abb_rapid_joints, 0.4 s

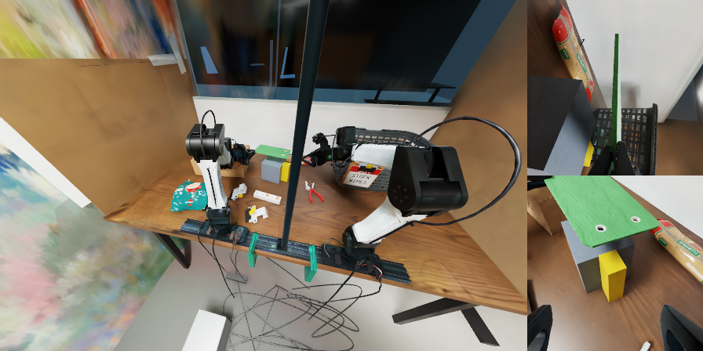R joints 12 79 54 -10 -36 -21, 358 -66 235, 52 71 -47, 80 -60 0, 72. L joints 16 98 38 46 53 -81, 425 229 188, 78 -60 -15, 12 -8 99, 4. Camera -296 9 621, 76 17 -63, 22 -98 0
T_ROB_R: MoveAbsJ [12.4,79.1,54.2,-10.0,-35.8,-20.7], vmax, fine, tool0;
T_ROB_R: g_MoveTo 72.4;
T_ROB_L: MoveAbsJ [15.6,97.9,38.3,45.7,52.7,-81.0], vmax, fine, tool0;
T_ROB_L: g_MoveTo 4.2;

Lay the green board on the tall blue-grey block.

T_ROB_R: g_MoveTo 71.8;
T_ROB_L: MoveAbsJ [14.9,103.9,40.2,48.5,58.3,-77.9], vmax, fine, tool0;
T_ROB_L: g_MoveTo 0.0;
